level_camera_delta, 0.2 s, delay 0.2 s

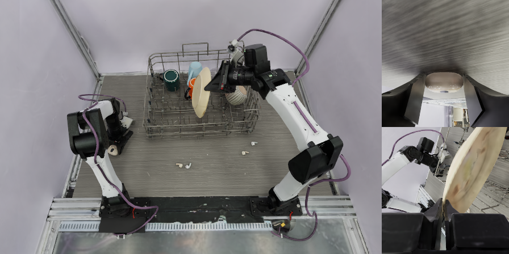R 48 606 527, -80 43 41, 57 75 33, 4. L -386 930 442, -8 98 -19, 92 0 -40, 56. Camera 941, -2 86 51, 100 3 0

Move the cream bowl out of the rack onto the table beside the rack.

R497486509509500502496 L500475501500500500513
